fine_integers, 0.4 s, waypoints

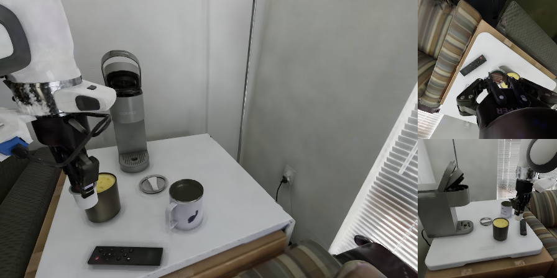R 539 67 165, 0 2 -100, 4 100 2, 36. Camera 408 -302 442, 77 46 -45, 54 -84 5
53902,6723,16544,569,31375,300,3619

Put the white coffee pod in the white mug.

68776,-4592,18519,72,31420,-31,0
